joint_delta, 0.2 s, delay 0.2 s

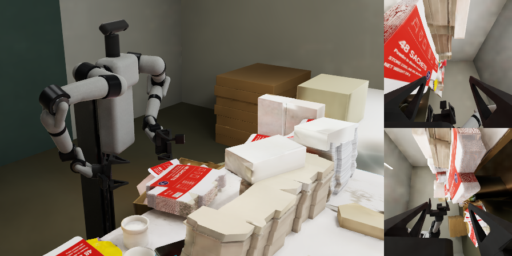R joints 8 98 -87 -125 122 -33 -75, 130 -195 114, 86 50 -11, -10 -6 -99, 89. L joints 7 71 -74 -133 97 -28 -33, 237 -3 155, 72 -70 2, -2 1 100, 90. Camera 928 -1587 881, -33 88 -34, 94 35 0

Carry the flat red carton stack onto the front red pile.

R525424551570519507478500 L538547488538491500410500
